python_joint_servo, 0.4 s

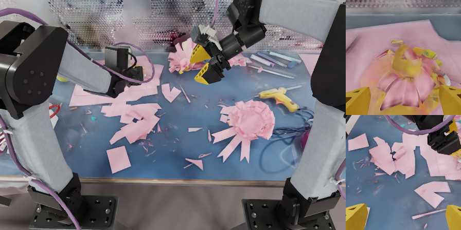R joints 14 113 96 -64 -53 -79, 357 -42 176, -10 79 -60, 99 13 1, 72. L joints -13 110 50 27 -14 -9, 477 200 53, 84 4 -53, 5 -100 0, 66. Camera -85 11 546, 59 2 -81, 2 -100 -1
right.servo_j([0.249, 1.972, 1.682, -1.119, -0.917, -1.372])
right.gripper.move(0.072)
left.servo_j([-0.233, 1.922, 0.868, 0.476, -0.239, -0.149])
left.gripper.move(0.066)

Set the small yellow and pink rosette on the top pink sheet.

left.servo_j([-0.242, 1.785, 0.837, 0.365, -0.238, -0.152])
